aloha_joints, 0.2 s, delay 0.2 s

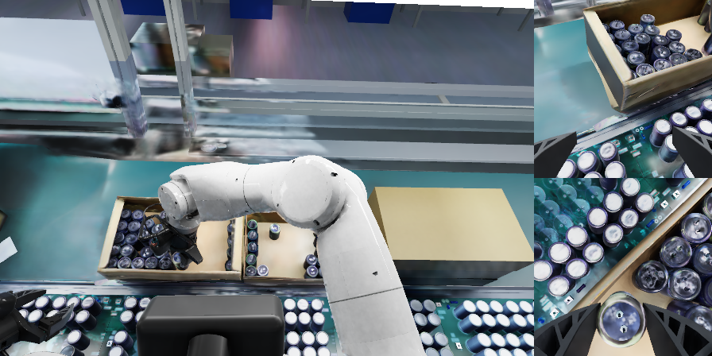R joints 19 -101 -42 -71 58 7 48, 384 163 205, -7 23 -97, 69 71 12, 35. L joints 123 -79 -153 -122 2 29 -81, 257 418 227, 75 -28 -60, -37 -93 -3, 90. Camera -29 -38 951, 69 -3 -73, 0 -100 3
[2.143, -1.372, -2.664, -2.121, 0.033, 0.511, -1.420, 1.00, 0.331, -1.764, -0.728, -1.240, 1.004, 0.125, 0.838, 0.39]

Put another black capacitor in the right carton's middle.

[2.143, -1.372, -2.664, -2.121, 0.033, 0.511, -1.420, 1.00, 0.473, -1.421, -0.697, -1.514, 1.052, 0.269, 0.783, 0.24]
